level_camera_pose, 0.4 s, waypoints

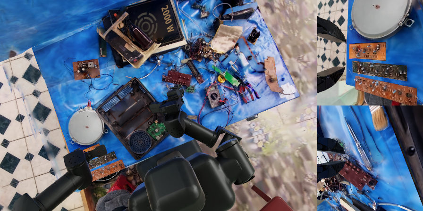R 113 1352 201, 29 82 50, -40 -37 84, 17. L -399 1291 -171, -25 96 -11, 37 -1 -93, 59. Camera 1401, 0 100 8, 100 0 0
R528838300529582550460463584017 L400823207475596489537499407059

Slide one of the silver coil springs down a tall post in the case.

R520828299496581558484442580011 L400823207475596489537499407058
